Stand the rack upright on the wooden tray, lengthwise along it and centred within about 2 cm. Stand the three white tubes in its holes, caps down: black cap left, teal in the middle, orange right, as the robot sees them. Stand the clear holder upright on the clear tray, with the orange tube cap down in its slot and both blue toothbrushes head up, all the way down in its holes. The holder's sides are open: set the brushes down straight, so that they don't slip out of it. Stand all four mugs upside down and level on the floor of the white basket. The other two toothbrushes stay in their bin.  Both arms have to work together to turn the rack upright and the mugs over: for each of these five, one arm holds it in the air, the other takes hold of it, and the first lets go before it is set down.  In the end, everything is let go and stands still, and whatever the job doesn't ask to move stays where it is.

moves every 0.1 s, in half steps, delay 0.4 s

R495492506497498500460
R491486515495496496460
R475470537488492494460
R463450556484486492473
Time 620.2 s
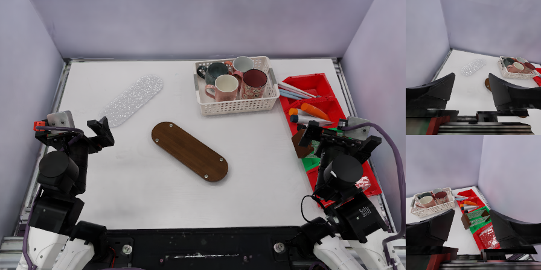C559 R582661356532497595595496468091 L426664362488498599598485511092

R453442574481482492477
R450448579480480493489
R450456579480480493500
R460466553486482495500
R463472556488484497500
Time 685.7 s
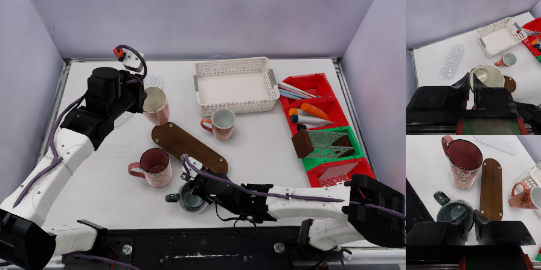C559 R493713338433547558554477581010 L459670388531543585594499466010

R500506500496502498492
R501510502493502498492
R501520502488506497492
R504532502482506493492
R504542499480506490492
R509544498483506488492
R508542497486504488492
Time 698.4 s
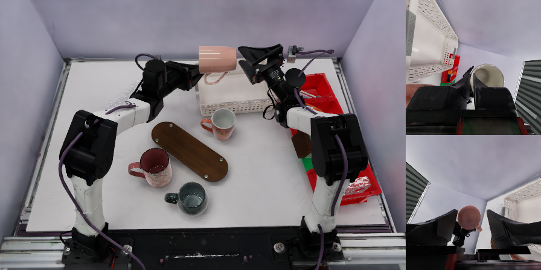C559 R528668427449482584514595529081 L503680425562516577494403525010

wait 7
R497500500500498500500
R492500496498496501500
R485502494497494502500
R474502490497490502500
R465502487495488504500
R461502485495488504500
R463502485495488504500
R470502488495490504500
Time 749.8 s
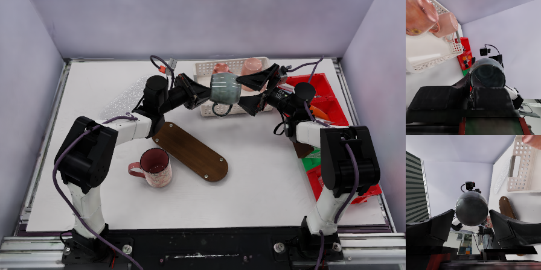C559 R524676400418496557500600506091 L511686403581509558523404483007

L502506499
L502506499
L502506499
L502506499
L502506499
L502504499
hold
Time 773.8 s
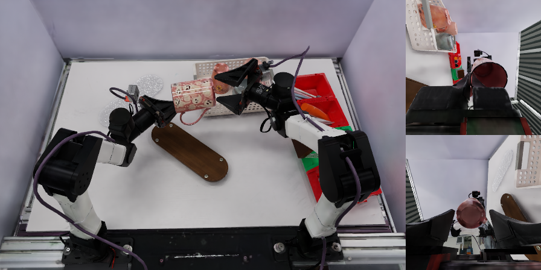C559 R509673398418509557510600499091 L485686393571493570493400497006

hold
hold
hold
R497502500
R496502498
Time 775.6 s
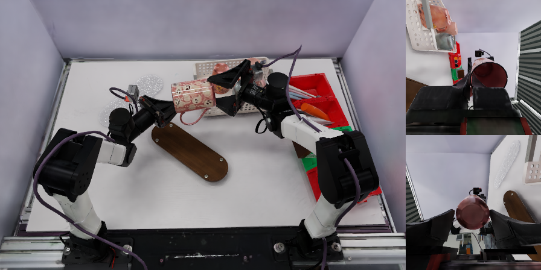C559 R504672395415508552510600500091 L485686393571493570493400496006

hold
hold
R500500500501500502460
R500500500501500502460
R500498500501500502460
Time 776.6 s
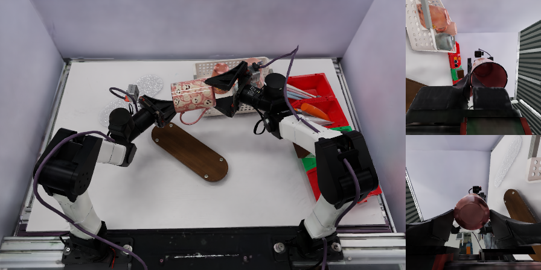C559 R503673394415509551510599500087 L485686393571492570493400496006

hold
L502502499500500500530
L502502499500500500530
L502504499500500500527
L502514499494500502500
L500520500492500503500
R503498500 L500520500492500503500
R510498503 L489522496492500503500
R518498504 L481522492492500503500
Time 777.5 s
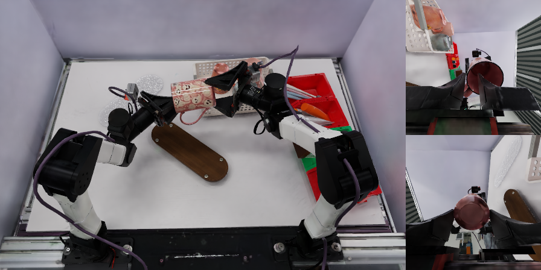C559 R503673394415509551510599500087 L485683393571489570491401493035

R531496504 L467522487492500503500
R538496504 L459518483495500504500
R537494512505500496490 L466506478
R528488516508502494490 L473496475502502506500
R508484530513504485490 L485484471507502512500
R494480548516508478490 L491482469510500520500
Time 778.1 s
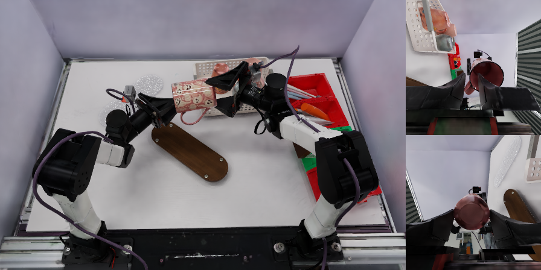C559 R505673395415509552510599500087 L481687393569492572492400496035

R481474567523512467490 L492486463514496535500
R477478578525516460490 L490494457516492543500
R476488577523518452490 L490506460515490552500
R479500571523518447490 L492516466514490557500
R488504563520516444490 L497528482510490563500
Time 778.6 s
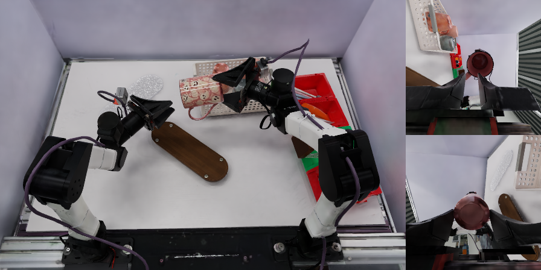C559 R508672401418511556518598507087 L478683389569493572498400492035

R491504555520514441490 L504536492507490565500
R497500545519512440490 L507532502507492565500
R500496540519510440490 L509516511512494564500
R505494529519508440490 L503506510513496566500
R508494524519506440490 L502502506513496566500
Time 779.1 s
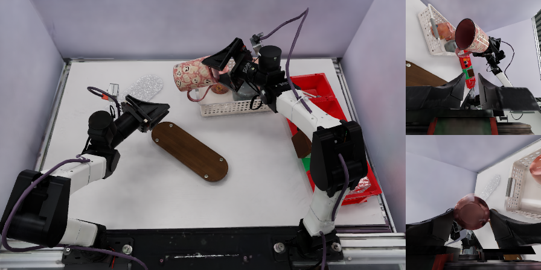C559 R503671415428523566545588518087 L476681383566503575526406480035

R515494516518504438490 L498500497513498566500
R517492512517502437490 L494500489513500566500
R522488506517498437490 L489500483513502566500
R524486502516498435490 L487496480513504566500
R528484494514496436490 L483494475511506567500
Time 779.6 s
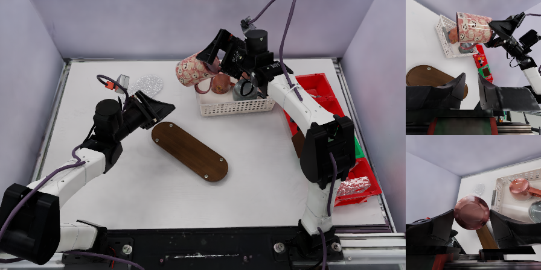C559 R502672422442538572572566523087 L478680384561518577557422474035

R531484488513494435490 L480490470511508567500
R533488484511492436490 L473488465511510567500
R537490482510492437490 L470490460510510565500
R535498483506494445490 L468490459508512562500
R532504486502494453490 L470492460507512558500
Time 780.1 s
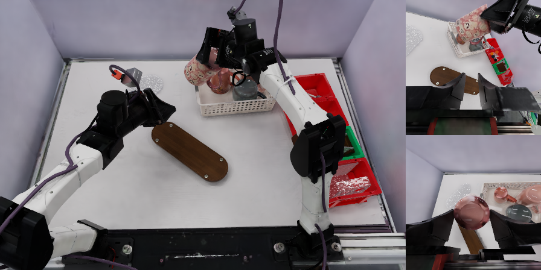C559 R505671424455549575588536529087 L477678381555531578578448466035

R526506488501496462490 L470494465505510549500
R520502490501496472490 L478500474502508536500
R515500491500498480490 L480500477503506530500
R511494491502498486490 L485494481504506525500
R508492497501498489490 L487488480505508524500
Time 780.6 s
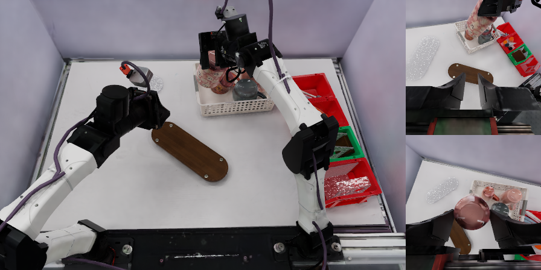C559 R508673423466557575593512534087 L473675376549542577587475458035

R506492498501498489490 L488480481506508521500
R505492496501498489490 L489480486506506518500
R506494495503498490490 L492484486505506516500
R507494492503500490490 L491488485503506518500
R507490492504500492490 L493488488503504513500
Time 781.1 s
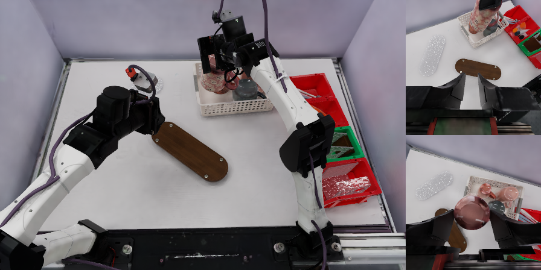C559 R510676423470561573594505535087 L469676372544548576589490455035

R507490492502500493490 L495486491503504510500
R507490492502498493490 L498486494504502505500
R505488494502498493490 L498488494
R505488494502498493490 L501488494
R505488494502498493490 L501488494
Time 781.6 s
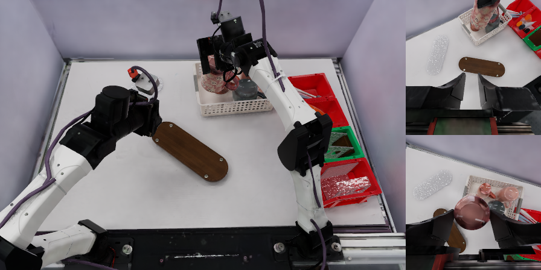C559 R510678423471562572594504535087 L468675371542551575588497453035

R505488494502500493490 L500490497
R505488494 L500492500
R504486495
R502486499
R503488500
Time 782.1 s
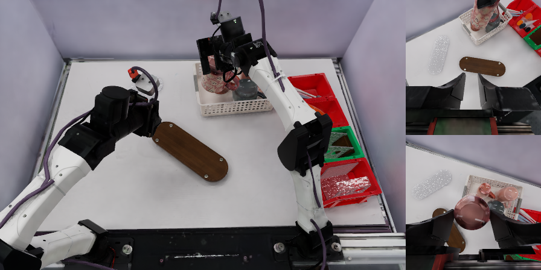C559 R510678423471563572594502535087 L468674370542551575588498452035

R503490500
R500494500
R500496500
R500496500
R500496500
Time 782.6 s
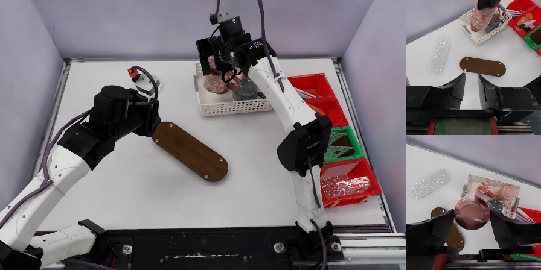C559 R510677423473563573594500535087 L468673370542550576588499452035

R500496500
R500496500
R500496500
R500496500
R500496500
R500496500
R500496500
R500496500
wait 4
R502500499
R501500502
R502502503
R502502503498502501490
R502506506
R502508506496504501490
R502520509494504499490
R502530509493502498490
R500554513489502496490
R500574513485502494490
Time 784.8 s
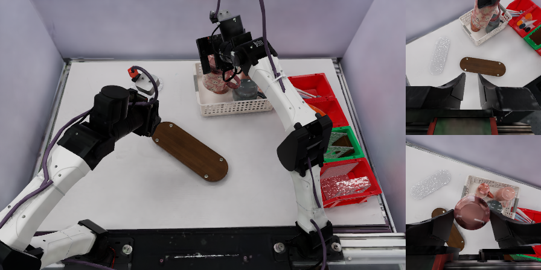C559 R510676423472562573594500535087 L468673370542550576588499452035

R498588517484502492490
R498594517483502491490
R499598518481502492490
R499604518481502492490
R499606518481502492490
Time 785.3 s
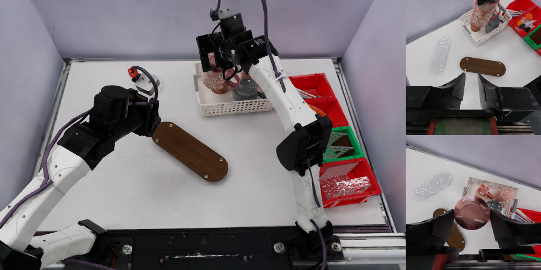C559 R510675423472562573594501535087 L468673370542550576588499452035

R501604517481502492490
R501604517483502491490
R501606517483502491490
R501586514485502494490
R501578514488504494490
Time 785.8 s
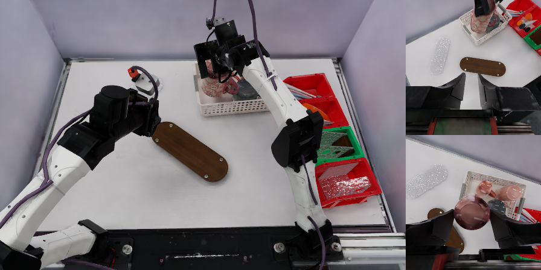C559 R509686425475568569594500535087 L468673370542550576588499452035

R501568514489504496490
R503560513492504496490
R503560513492502496490
R506562511491502495490
R506564511491502495490
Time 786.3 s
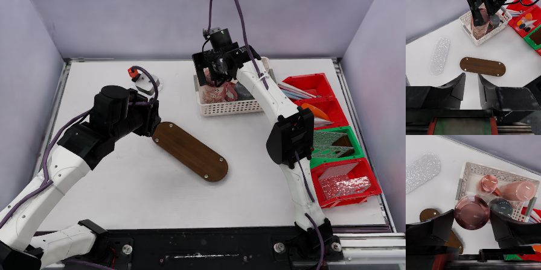C559 R508697426477573564594499535087 L468673370542550576588499452035

R506564511491502495490
R506560511491502495490
R506556511492502496490
R506550511492502496490
R508548507492502496490
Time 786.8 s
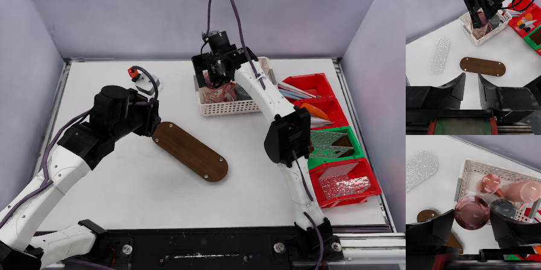C559 R508702427478575563594499534087 L468673370542550576588499452035

R509546508492502496490
R509544505492502496490
R509544505492502496490
R510542503492502496490
R510542503492502496490
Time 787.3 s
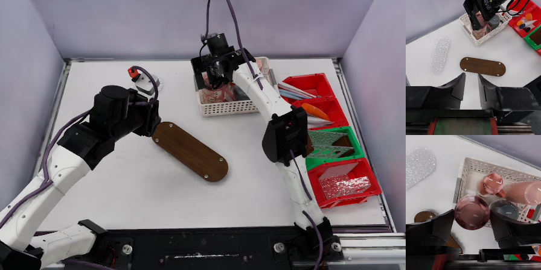C559 R507705428479576562594498534087 L468673370542550576588499452035

R510540503492502496490
R508538501493502498490
R504530499495502496490
R503512498
R504506499
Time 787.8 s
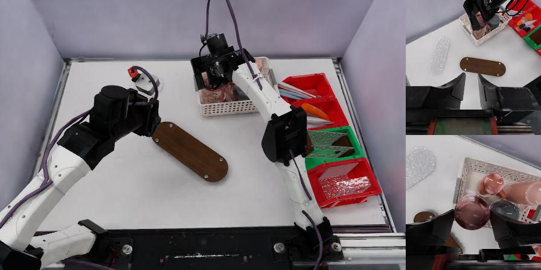C559 R507706428479576561594498534087 L468673370542550576588499452035

R503504498
R503504498
R503504498
R504504499
R502504499
R502504499
R502504499
R502504499
R502504499
R502504499
R502504499
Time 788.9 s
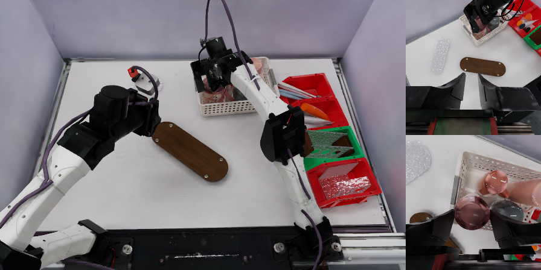C559 R507709428480578560594498534087 L468673370542550576588499452035

R502504499
R502502499
R503502498
R503502498
R503504498
R503502498499500498514
R503502498499500498506
R503504498499500498506
R501502494
R498504491
R498502491
R498500491
R500500493
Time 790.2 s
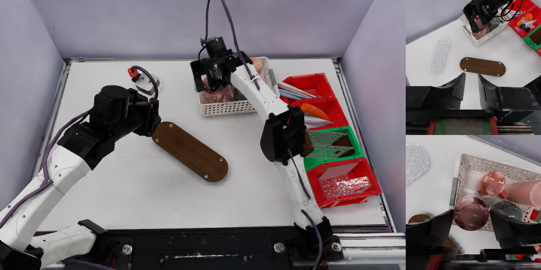C559 R508710429481577561594497533091 L468673370542550576588499452035

R498500491
R500496493
R498490494500498503500
R498476497
R496462501506498505500
R502438499509500508500
R506414501513504510500
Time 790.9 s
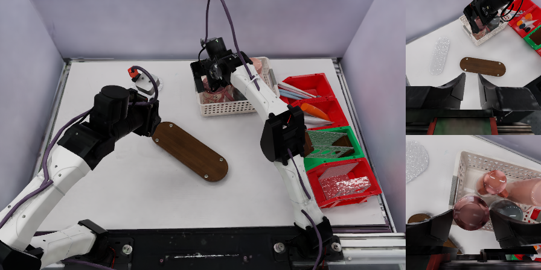C559 R508710428482578560594497533091 L468673370542550576588499452035

R524392492514512515500
R540382487512520516500
R567386476507532515500
R587398466501542514500
R595428460494546512500
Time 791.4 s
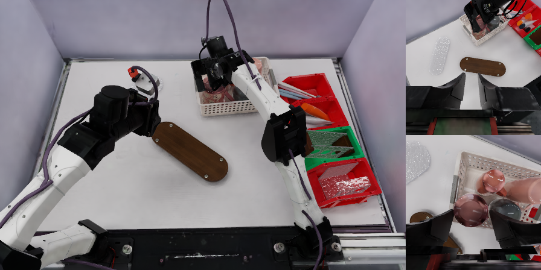C559 R509705427480576562595498532091 L468673370542550576588499452035

R595452457492546509500
R588464463492542509500
R586474464493540508500
R588476467495538506500
R593476466495538506500
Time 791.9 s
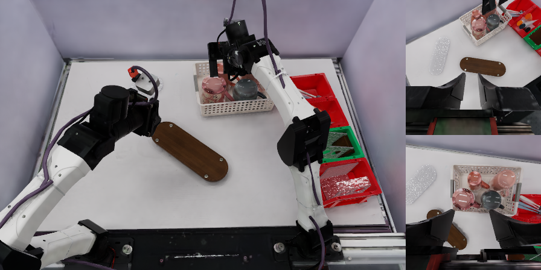C559 R521686423485573567599506515091 L468673370542550576588499452035

R567480479498528504500
R567484479498526504500
R569492475498526504500
R583496467496528505500
R568492473498524504500
